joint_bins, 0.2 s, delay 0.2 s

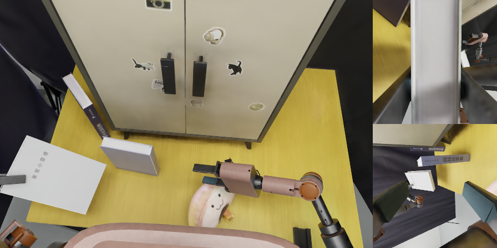R joints 101 -73 -114 -105 73 63 38, 309 -30 266, 19 90 -38, -12 -36 -92, 78. L joints -91 -77 31 -116 -88 136 8, 257 487 290, 27 -81 -53, -34 -59 73, 35. Camera 60 1 1103, 44 3 -90, 7 -100 0

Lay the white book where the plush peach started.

114 128 134 129 158 119 94 255 129 111 150 124 123 114 99 0
